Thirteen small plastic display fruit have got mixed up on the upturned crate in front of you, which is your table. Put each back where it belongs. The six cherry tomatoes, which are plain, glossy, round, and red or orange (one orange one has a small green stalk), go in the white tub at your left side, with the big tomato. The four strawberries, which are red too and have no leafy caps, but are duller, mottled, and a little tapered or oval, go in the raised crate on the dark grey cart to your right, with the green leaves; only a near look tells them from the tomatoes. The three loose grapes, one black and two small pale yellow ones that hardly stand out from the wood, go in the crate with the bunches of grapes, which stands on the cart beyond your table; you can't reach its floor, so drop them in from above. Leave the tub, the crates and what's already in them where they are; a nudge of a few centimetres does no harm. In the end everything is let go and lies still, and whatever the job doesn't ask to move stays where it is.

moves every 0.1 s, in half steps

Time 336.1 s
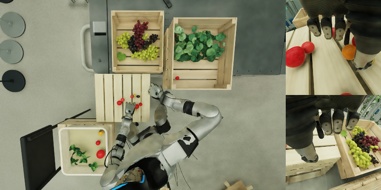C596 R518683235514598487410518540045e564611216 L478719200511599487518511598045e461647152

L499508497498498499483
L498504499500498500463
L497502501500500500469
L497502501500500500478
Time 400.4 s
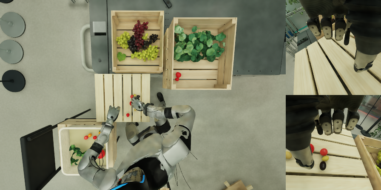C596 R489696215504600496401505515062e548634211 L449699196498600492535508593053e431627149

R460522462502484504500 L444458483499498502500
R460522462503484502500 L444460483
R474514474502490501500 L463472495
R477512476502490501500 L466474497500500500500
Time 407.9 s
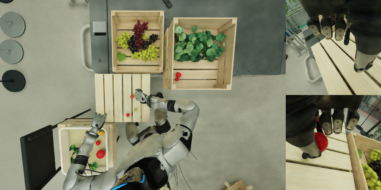C596 R497695230509600502401508511032e551627218 L430687188495599488535513593053e425612142

R547458542499512494490
R549458541499514494490
R551458542499514494490
R553458544500514496490
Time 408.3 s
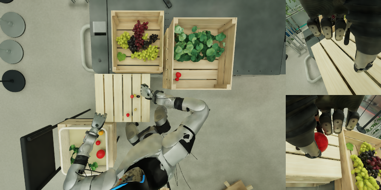C596 R507688237513599501402513518032e557618220 L430687188495599488535513593053e425612142

R553458544500514496490
R553458544500514496490
R553458544502514494490
R555458545503514495490
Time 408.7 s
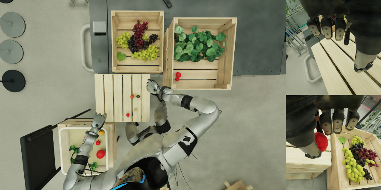C596 R516680244517598501404517525032e560608221 L430687188495599488535513593054e425612142

R557462544503514495490
R561464546503516495490
R564466548504518493490
R567468551505518492490
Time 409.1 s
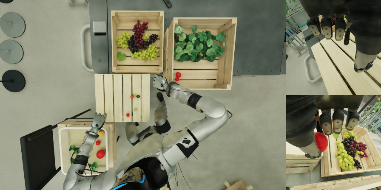C596 R527675251521598501407520532032e562600220 L430687188495599488535513593054e425612142

R570472550505518492490
R573476549505518492490
R577480550507520490490
R580484549507522490490
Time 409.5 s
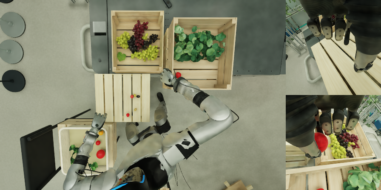C596 R538672257526597501411524540032e562595220 L430687188495599488535513593054e425612142

R583490549508522488490
R586494548509522487490
R588504545509524487490
R588512540509524487490
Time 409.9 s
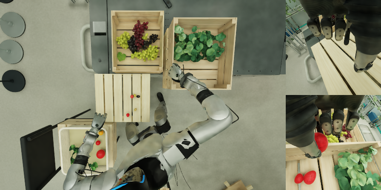C596 R550673263532595500418528550032e562597220 L430687188495599488535513593054e425612142

R588522537511524486490
R587526535513524484490
R583534530514524483490
R581538529513524480490
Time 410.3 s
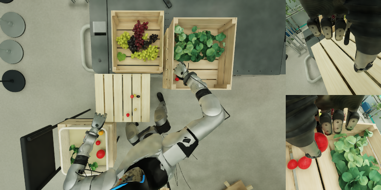C596 R560681266537593498427530561032e561606220 L430687188495599488535513593054e425612142

R574546522514524478490
R571548515514524478490
R563548505514524478490
R556538505514520478490
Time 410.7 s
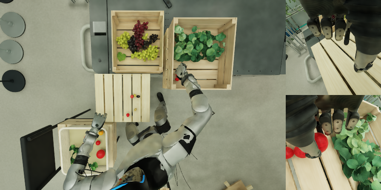C596 R566694266543590498437533570032e557618219 L430687188495599488535513593054e425612142

R548528503512516482490
R544518502509514482490
R538512501508512484490
R532508502509510487490
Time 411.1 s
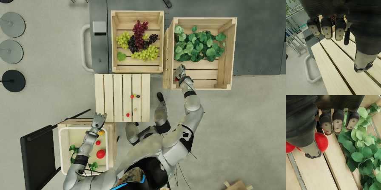C596 R568699265548588497442534574032e553625218 L430687188495599488535513593054e425612142

R531506501506508487490
R524508496504508491490
R520512491500506493490
R518514488500506493490
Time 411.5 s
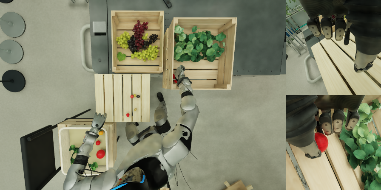C596 R568703264550587497446534577032e550629217 L430687188495599488535513593054e425612142

R525502497504506491490
R531494503505504489490
R528492504504504491490
R528490504503504492527
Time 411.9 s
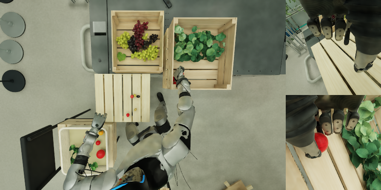C596 R568704263552586497448534578034e547631217 L430687188495599488535513593054e425612142

R527490503503504492527
R524490504503502495519
R523488505503502495500
R524488504502502494500
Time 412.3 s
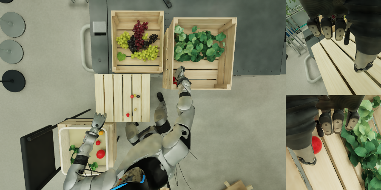C596 R569704264552585498448534578053e547631217 L430687188495599488535513593054e425613142

R518492502502502494500
R514496500
R509496501
R504498500
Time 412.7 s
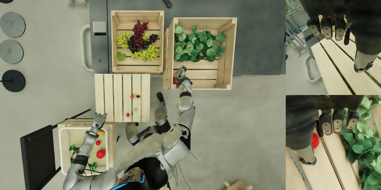C596 R571703264554584498449535579053e547631217 L430687188495599488535513593054e425613142

hold
hold
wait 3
R500472500
R500444500
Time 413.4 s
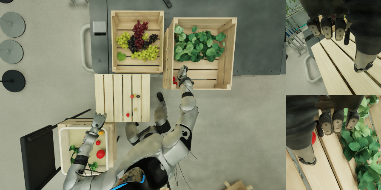C596 R574701264556583497451536579053e550629217 L430687188495599488535513593054e425613142

R480416520496490517500
R456414536490480534500
R446410525486476536500
R433414504483474537500
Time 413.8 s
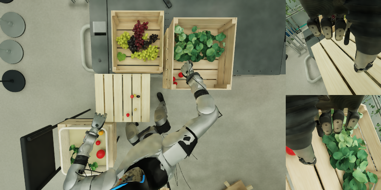C596 R572682269547588500438533571054e561610219 L430687188495599488535513593054e425613142

R419434486483476534487
R416448479486480529487
R414464471488482526495
R418468469492484523500
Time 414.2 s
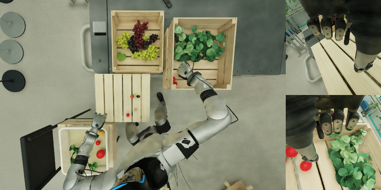C596 R560673264535594496426530560044e563597219 L430687188495599488535513593054e425613142

R416478465492484523500
R417482463493486522500
R418490461493486519500
R419496460494486517500
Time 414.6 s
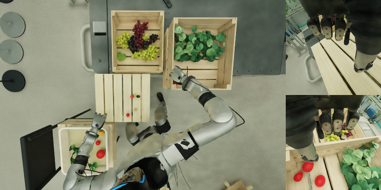C596 R548671257525597494418525552044e563593219 L430687188495599488535513593054e425613142

R423502457492486516500
R426506457493486515500
R427512458494488513500
R427516455494486513500
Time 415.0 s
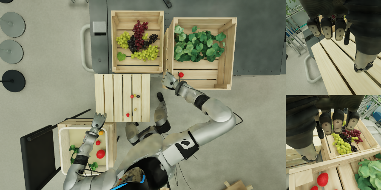C596 R537674249518598489414521546044e563594219 L430687188495599488535513593054e425613142

R430520457496486514500
R433522457496486514500
R434524455494488513500
R433526457495488511500
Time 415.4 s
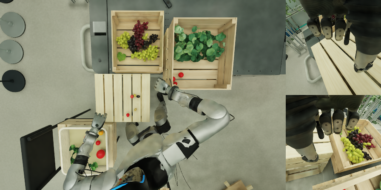C596 R526679241513598486410517540043e563602218 L430687188495599488535513593054e425613142

R436528456495488511500
R438530455495486511500
R440530457496486509500
R442530458496488509500
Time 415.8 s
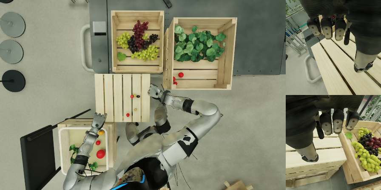C596 R516686232508598482407514534043e562612218 L430687188495599488535513593054e425613142

R444532457496490509500
R445532455496490509500
R445532455496490509500
R445530455498488511500
